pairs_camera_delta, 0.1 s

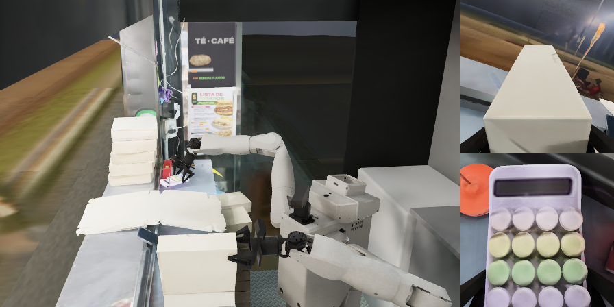R -286 138 2369, -44 90 -5, -60 -26 76, 86. L 0 292 1305, -100 3 -9, -9 -64 76, 72. Base. Head -52 9. Camera 980, 0 -94 -34

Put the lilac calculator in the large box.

R: position x=+12 y=-41 z=-20 rotation rx=+0.9 ry=+0.0 rz=+0.8 grip=-7 | L: position x=+0 y=+0 z=+0 rotation rx=+0.0 ry=-0.1 rz=+0.0 grip=+1 | base forward=+0 left=+0 turn_left=+0.0 | head pan=+0.0 tilt=+0.1
